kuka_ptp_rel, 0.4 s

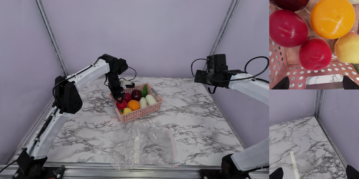R joints 9 83 68 -23 27 15, 421 -412 234, 76 -35 -54, -37 -93 6, 93. L joints -36 144 147 -90 7 30, 384 92 107, -1 -14 -99, -91 -40 7, 80. Camera -174 3 648, 76 -1 -65, 1 -100 2

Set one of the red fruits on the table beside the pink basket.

L: PTP_REL {A1 -0.16, A2 -1.72, A3 -10.46, A4 8.83, A5 0.17, A6 -0.89}
L: GRIP(79.7)
